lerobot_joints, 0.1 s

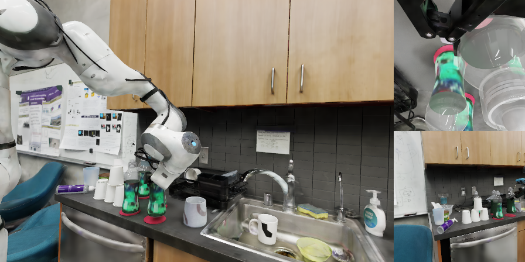R joints -37 -3 5 -139 68 115 50, 494 -89 278, 47 69 -55, -82 58 2, 68. Camera -163 -563 499, 91 41 0, 41 -91 4
{"j1.pos": -37.4, "j2.pos": -3.1, "j3.pos": 5.1, "j4.pos": -139.3, "j5.pos": 67.6, "j6.pos": 114.5, "j7.pos": 50.2, "grip.pos": 77}

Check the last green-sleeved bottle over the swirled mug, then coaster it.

{"j1.pos": -37.0, "j2.pos": -1.7, "j3.pos": 5.3, "j4.pos": -139.7, "j5.pos": 69.8, "j6.pos": 115.0, "j7.pos": 47.1, "grip.pos": 34}
